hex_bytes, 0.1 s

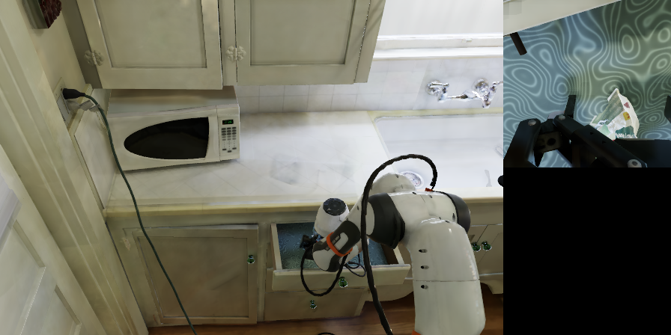R 246 1236 842, 0 98 17, -97 -4 22, 87. Camera 1064, 0 69 73, 100 0 0

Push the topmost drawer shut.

8077FE804800800800002
